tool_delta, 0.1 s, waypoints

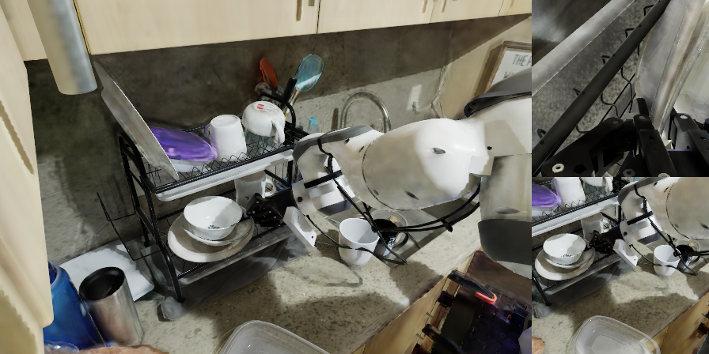R -56 549 656, -86 50 9, -50 -84 -21, 17. Camera 816, 0 53 85, 100 -1 0

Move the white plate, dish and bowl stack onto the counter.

R488533498492498502483
